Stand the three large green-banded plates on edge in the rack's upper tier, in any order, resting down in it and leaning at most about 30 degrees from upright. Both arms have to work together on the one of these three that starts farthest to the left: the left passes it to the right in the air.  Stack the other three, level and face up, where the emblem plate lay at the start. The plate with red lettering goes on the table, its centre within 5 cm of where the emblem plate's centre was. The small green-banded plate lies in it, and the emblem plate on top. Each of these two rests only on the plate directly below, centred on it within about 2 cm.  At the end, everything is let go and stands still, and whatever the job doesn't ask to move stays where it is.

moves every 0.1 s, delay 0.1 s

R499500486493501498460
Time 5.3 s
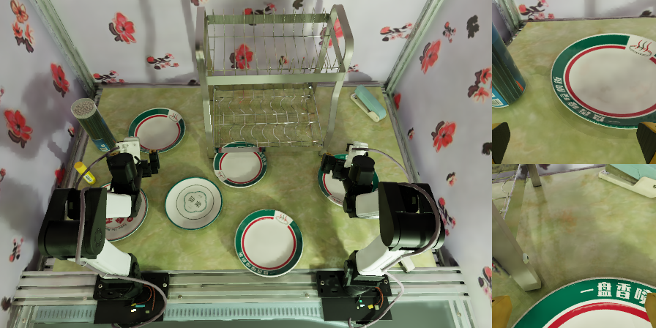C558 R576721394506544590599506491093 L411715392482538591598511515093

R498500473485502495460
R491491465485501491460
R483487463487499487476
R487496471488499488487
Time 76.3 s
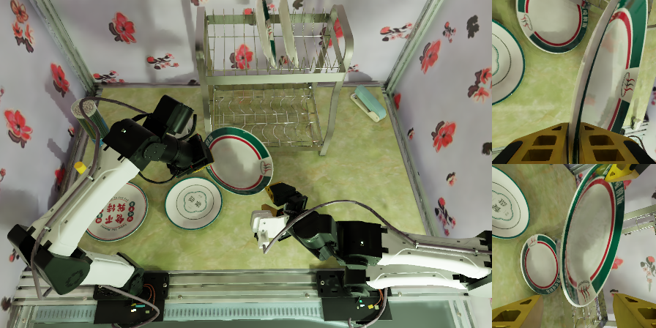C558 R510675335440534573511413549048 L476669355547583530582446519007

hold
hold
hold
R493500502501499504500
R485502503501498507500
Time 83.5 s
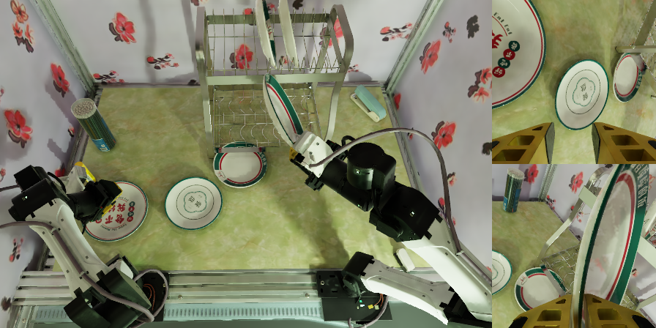C558 R523642349438528573559455568006 L417689341536575555563437546029

R512458497489500516495 L488528477497495492500
R512453501490501518495 L487528476497495491500
R510455502489501518495 L489527477498495490500
R507460502488500517495 L490525477499495489500
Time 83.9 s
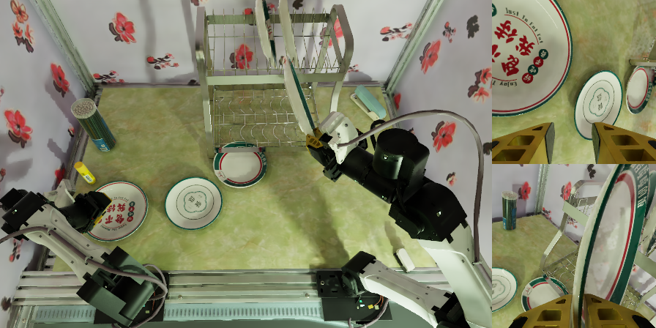C558 R530629349438525575568470567006 L407696336529575559558437552029

R506462505488499517495 L489522477500494489500
R506462507489499517495 L487520477502493489500
R506463508490500517495 L487519478503493489500
R507464511493501515495 L487520479504493491500
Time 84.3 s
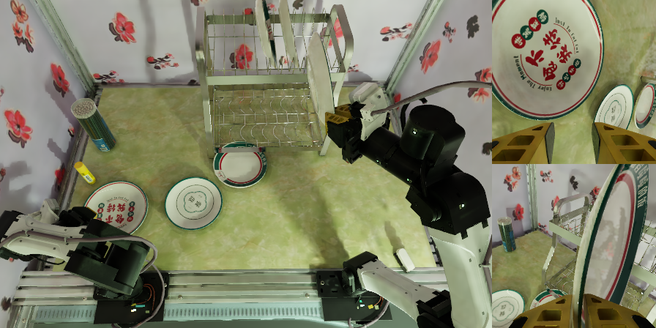C558 R536616353440522577577487563006 L397704329525574562547435560029

R509465513496502513495 L485521481504493494500
R512465517498503511495 L483523482505493496500
R508473515499502508495 L489519486504495497500
R500484509499498506495 L501526490504495491500
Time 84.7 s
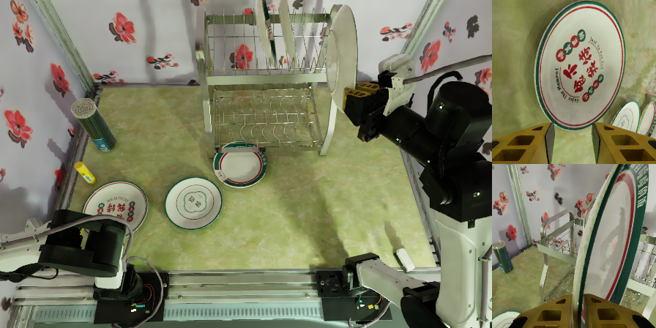C558 R543604357445517582583498556006 L387710322518573566539433563029

R493494504498496504495 L512534492505494485500
R492498503498495502495 L518536494505493481500
R493497504499496502495 L516522497505495485500
R493496504500496502495 L513507501504498492500
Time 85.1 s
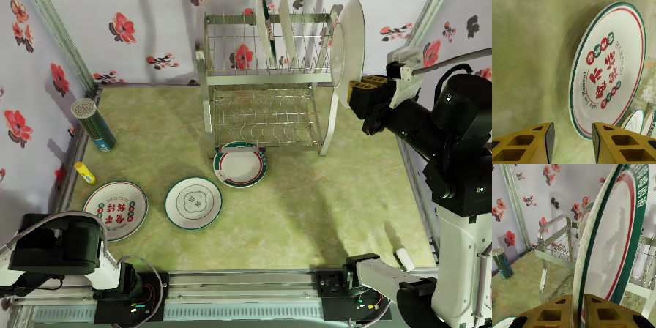C558 R544603358446517582584501555006 L386721319520570569528429564029

R491490518503496502495 L512500502504500494500
R490485532506496502495 L515498503504500492500
R490480541508496502495 L517497503504500491500
R493480546509497502495 L517497503504500491500
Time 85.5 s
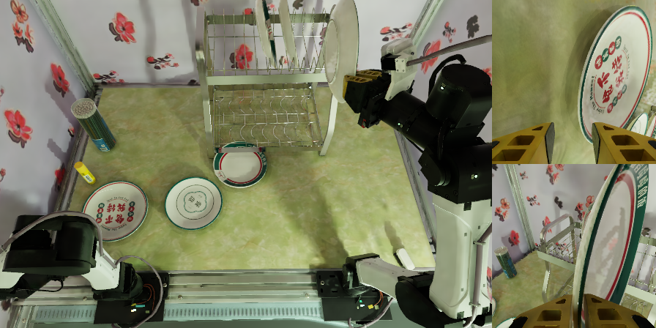C558 R541603363443518580582503557006 L385722318518570569528429565029

R495479545510498502495 L517497503504499491500
R496479540511499501495 L515496503503500492500
R497481540510499501495 L513496503502500493500
R498483542510499501495 L509496502501500494500
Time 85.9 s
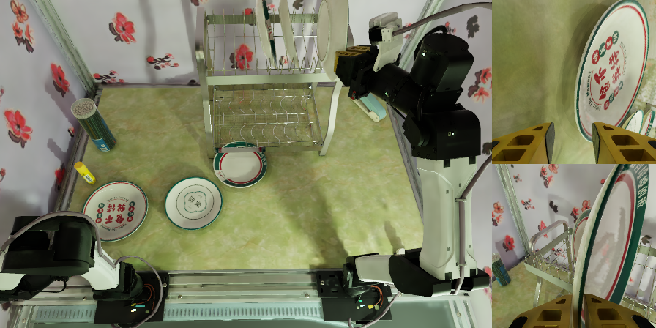C558 R540603377442517580581504558006 L387722319520568571526427563029

R499485542509499501495 L507497501501500496500
R499490543508499501495 L504499500
R499492543508499501495
R499492541508499501495
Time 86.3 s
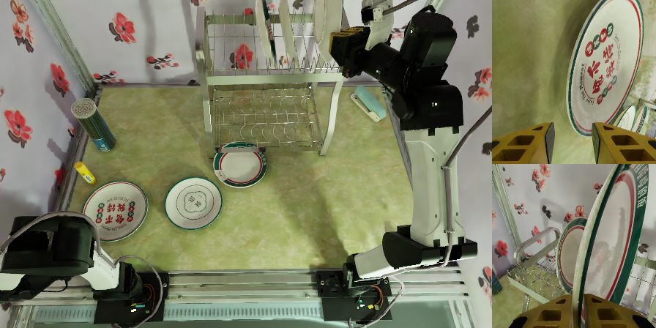C558 R539604392442515580581504558006 L390721319523566572523425562029

R501494541508499501495
R501496541508499502495
R502497538508499502495
R502501531506499502495
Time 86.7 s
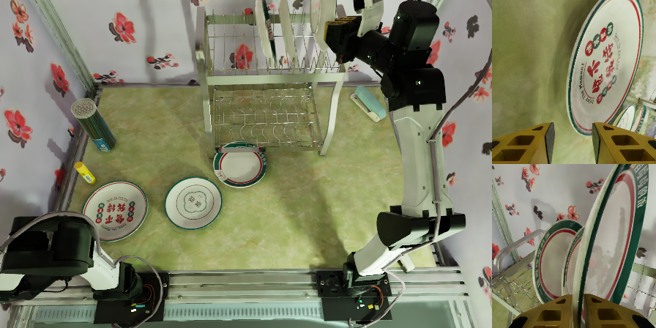C558 R539608406442515580582504558006 L390721319523566572522425562029

R502502523505499502495
R503501516504499502495
R502503513504499501495
R502507514
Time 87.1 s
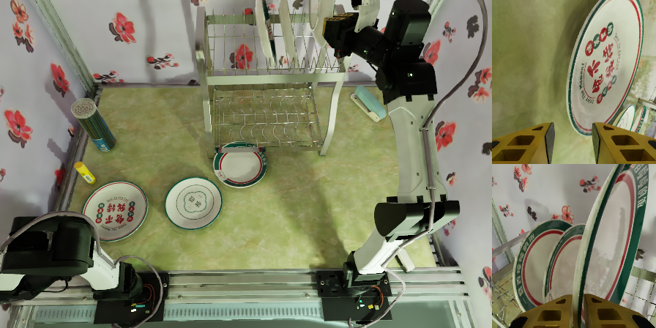C558 R540610412442514581582505558006 L390721319523566572522425562029

R501512516501500501495
R501512515500500501495
R502511515
R502510514500500500495
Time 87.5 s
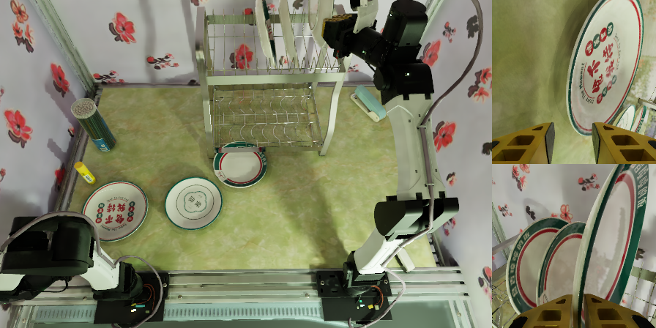C558 R540613414442514580581506558006 L390721319523566572522425562029

R503509513
R502508512
R501505510
R501503508
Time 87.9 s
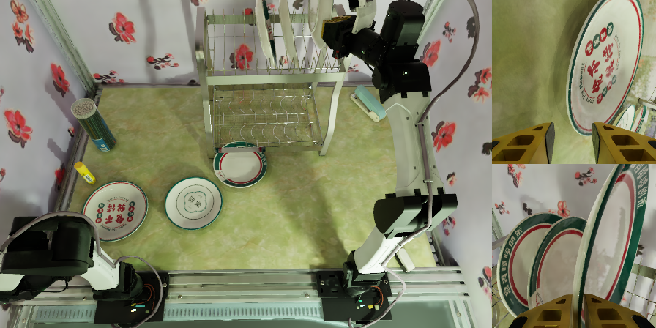C558 R540615416443515580582506557006 L390721319523566572522425562029

R501503507
R500503507
R501503507
R501503506
R501502505
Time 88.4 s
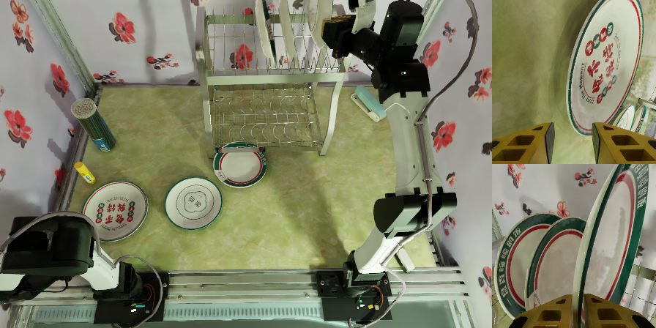C558 R540615417442514580582506557006 L390721319523566572522425562029

R500501502
hold
hold
hold
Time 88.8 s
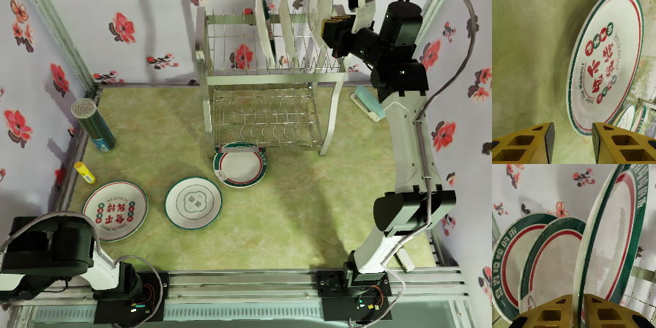C558 R541616418442514580582506558006 L390721319523566572522425562029

hold
R500503499
R500506500501500500495
R500511499
R500511496501500500495
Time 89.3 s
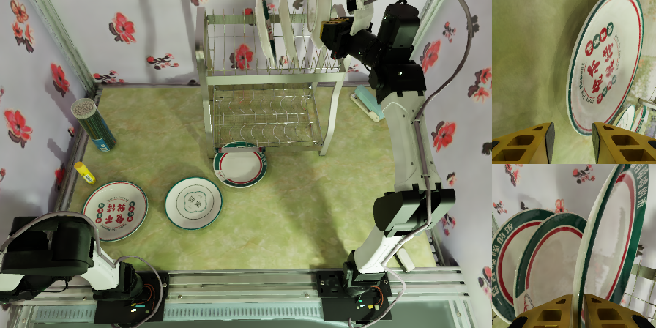C558 R540619420442515580581506558006 L390721319523566572522425562029

R500506492
R501498487504500500495
R502497484503501500495
R502506484500501499495
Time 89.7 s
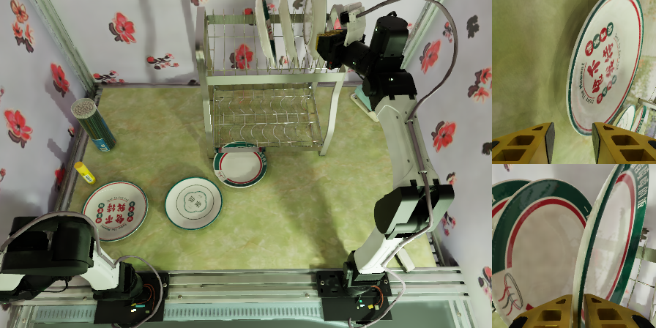C558 R540628421442518579581508558006 L390721319523566572522425562029

R501512486496500498495
R501517489493500496495
R500513492492499495495
R500512493491499494495
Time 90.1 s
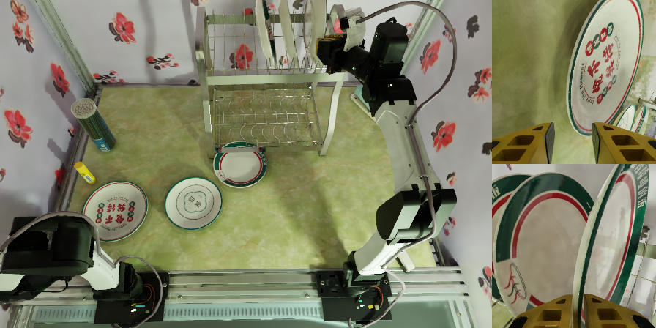C558 R540629419442517579581507558006 L390721319523566572522425562029

R499509494491500495495
R499506497493500496495
R495507499494500490495
R492509499494501483495
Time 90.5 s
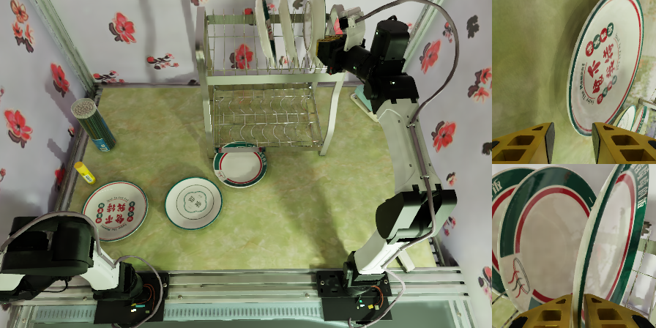C558 R540630418441521578581506559006 L390722319523566572523425562029

R494510498494501484495
R496512496495501488495
R499512495495501492531
R500510496495502495531
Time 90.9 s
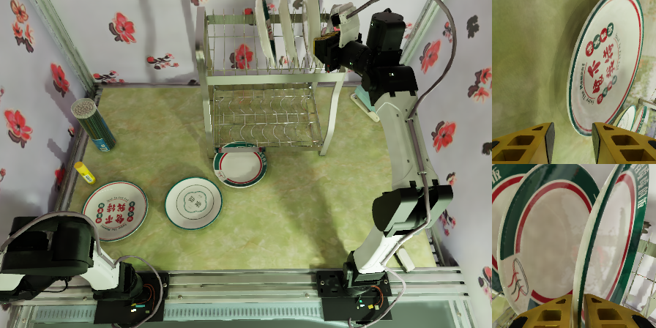C558 R539629419443527578581499559006 L390722319523566572523425562029

R500512496494502496520
R501518496491502497500
R500520496490502497500
R500520495490501498500
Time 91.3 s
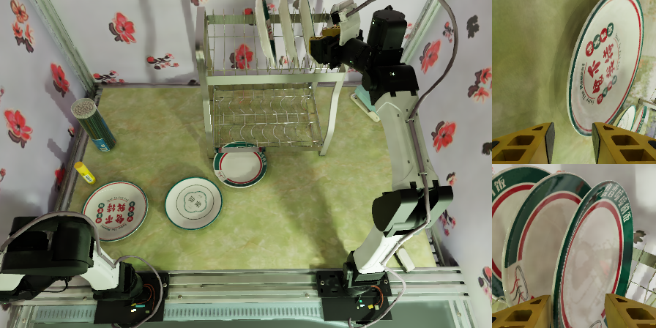C558 R539627419444525579581494559036 L390722319523566572523425562029

R503519489489501498500
R507518485489500499500
R513511476491500499500
R517502467493500500500
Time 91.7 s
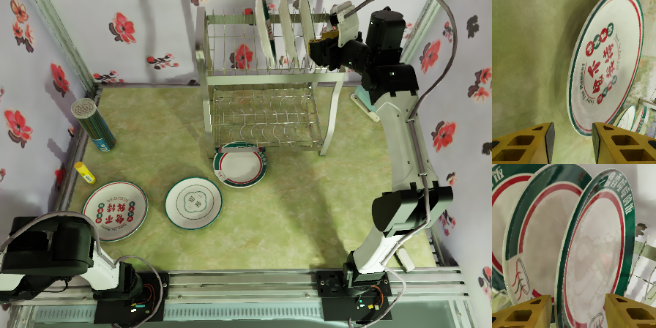C558 R538628418445528579581494558036 L390722319523566572523425562029

R515505455489501503494
R508510447484502506494
R500519447480501508500
R489531454477501510500
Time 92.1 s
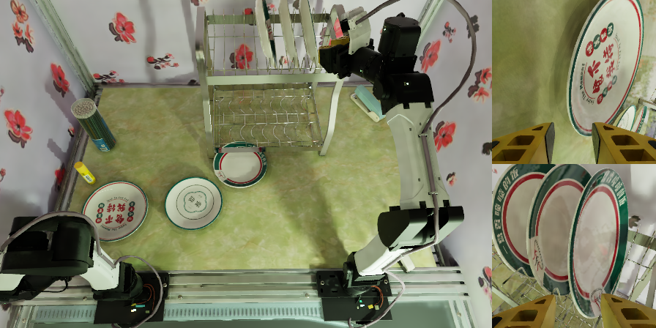C558 R543626407448531579583496556030 L390722319523566572523425562029

R480540461475500510500
R472545464474499510500
R481536474479501508500
R485536477480502507500
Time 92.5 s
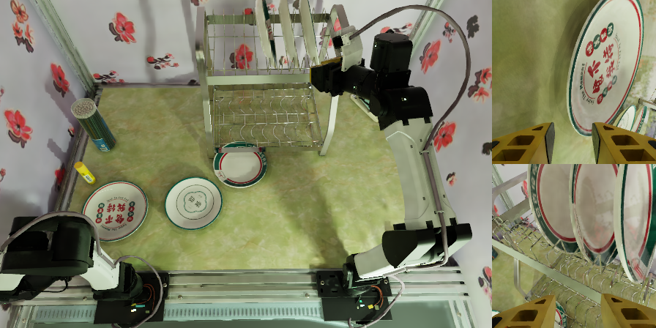C558 R536632397443539572581511558030 L390722319523566572523425562029

R484538477480502507500
R478543474478501507500
R484534479481501506500
R485534482482502506500
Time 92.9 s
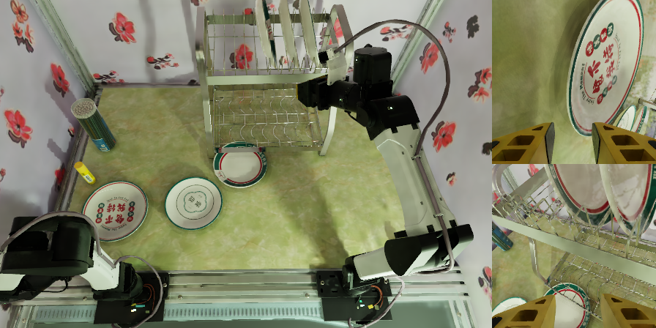C558 R529641392440546566580522556030 L390722319523566572523425562029

R485537482481502506500
R480546480479501506500
R484535483483501505500
R485532485484502505500
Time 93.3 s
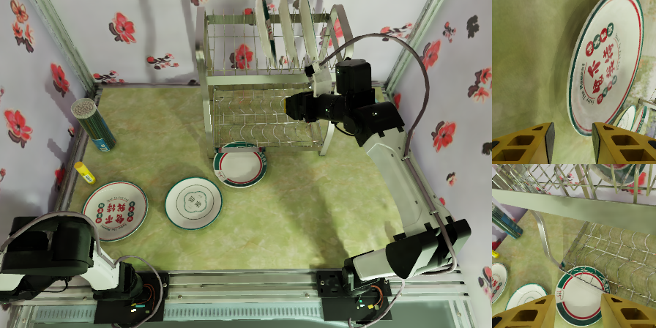C558 R523652387438554557578533553030 L390722319523566572523425562029

R484532486484503506500
R479540484482502506500
R484535487484502505500
R484534487484503505500
